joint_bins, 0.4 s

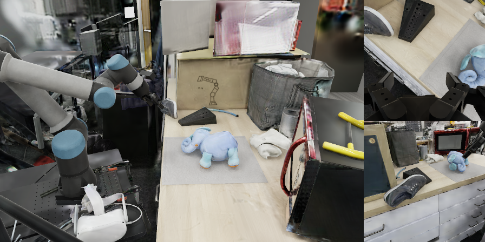R joints -165 -119 142 -148 -81 -23, 266 -322 180, 30 -51 -81, -77 -63 11, 85. Camera -839 -412 657, 89 -2 -45, -3 -100 0

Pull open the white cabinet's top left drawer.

210 177 95 121 76 180 255
